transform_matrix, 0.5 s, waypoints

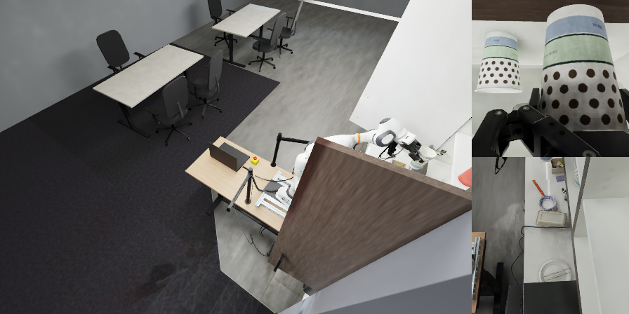R 584 304 792, 88 5 -48, -5 100 1, 82. Camera 152 -1082 1880, -37 50 -78, 81 59 0
matrix: -0.477 -0.054 0.877 0.584 -0.019 0.999 0.051 0.304 -0.879 0.008 -0.478 0.792; gripper: 0.082

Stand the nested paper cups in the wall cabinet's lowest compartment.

matrix: -0.503 -0.041 0.863 0.728 -0.019 0.999 0.036 0.322 -0.864 0.002 -0.503 0.776
